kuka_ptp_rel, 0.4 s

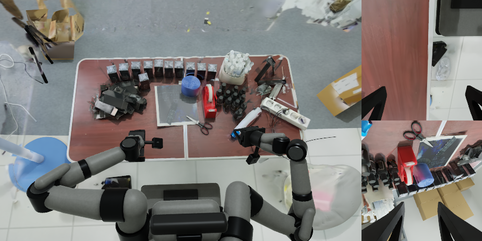R joints 31 61 67 -142 -39 -77 -33, 339 -236 256, 53 45 -72, -25 89 38, 39. L joints -54 74 -75 -141 -7 58 -58, 295 190 143, -3 1 -100, -100 -2 3, 89. Camera 26 29 1272, 34 -2 -94, -2 -100 2

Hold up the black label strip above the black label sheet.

R: PTP_REL {A1 -5.45, A2 -1.39, A3 -19.34, A4 -0.19, A5 -15.56, A6 6.20, A7 7.22}
R: GRIP(39.3)
